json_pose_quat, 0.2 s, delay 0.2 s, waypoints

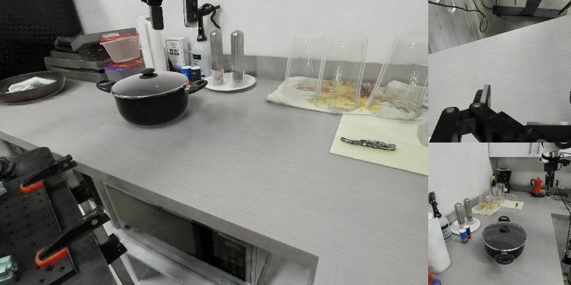R 422 -68 302, -16 -11 -98, -9 99 -9, 87. Camera 188 -449 356, 52 66 -54, 76 -65 -6
{"arm": {"position": [0.422, -0.068, 0.302], "rotation": [0.080, 0.042, -0.995, 0.050], "gripper": 0.087}}

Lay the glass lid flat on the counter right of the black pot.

{"arm": {"position": [0.514, 0.135, 0.261], "rotation": [0.029, 0.126, -0.991, 0.040]}}
